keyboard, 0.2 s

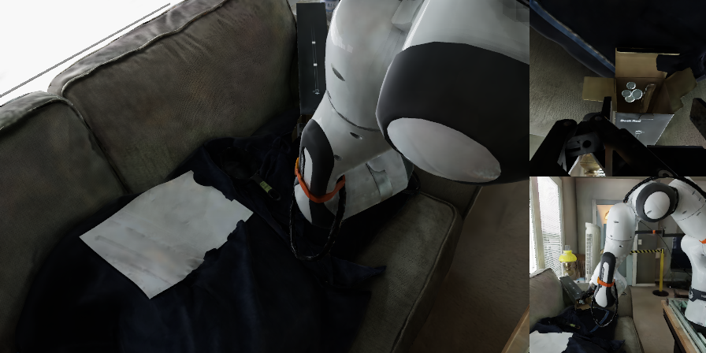R 140 620 685, 4 73 68, -100 4 1, 75. Camera 818, 0 74 67, 100 0 0

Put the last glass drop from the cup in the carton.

-
